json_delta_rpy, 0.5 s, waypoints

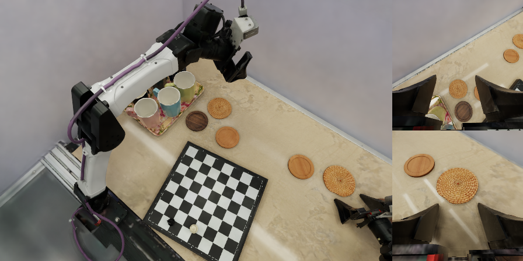R 531 -348 18, 63 71 -32, 75 -66 -1, 88. L 588 190 248, 74 -48 -47, -54 -84 0, 88. Camera 142 -1 762, 32 27 -91, 62 -78 -1

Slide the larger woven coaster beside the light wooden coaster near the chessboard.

{"right": {"position": {"x": 107.0, "y": 74.2, "z": -6.6}, "rotation": {"roll": -0.2, "pitch": -0.3, "yaw": 5.0}, "grip": 1.00}, "left": {"position": {"x": -0.9, "y": 0.1, "z": 0.8}, "rotation": {"roll": 0.0, "pitch": -0.1, "yaw": 0.0}}}
